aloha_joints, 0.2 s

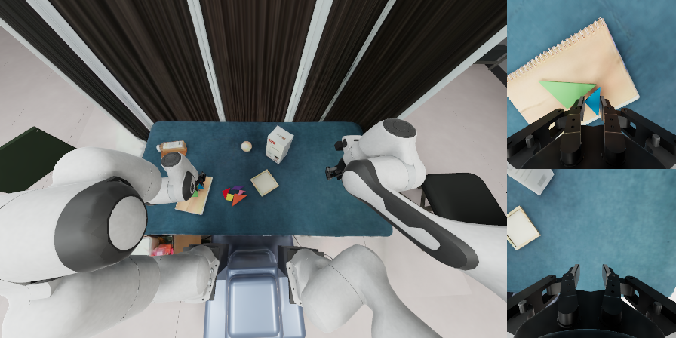R joints -144 41 131 -153 -34 119 -35, 358 -336 244, 0 0 -100, 6 -100 0, 36. L joints 6 4 2 -163 0 168 -90, 356 299 45, 0 0 -100, 80 -60 0, 23. Camera 104 2 879, 40 1 -92, 3 -100 0
[0.104, 0.077, 0.036, -2.846, -0.005, 2.928, -1.572, 0.27, -2.509, 0.715, 2.294, -2.674, -0.591, 2.073, -0.617, 0.43]

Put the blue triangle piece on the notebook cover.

[0.109, 0.096, 0.033, -2.848, -0.014, 2.945, -1.553, 0.01, -2.509, 0.715, 2.294, -2.674, -0.591, 2.073, -0.617, 0.43]
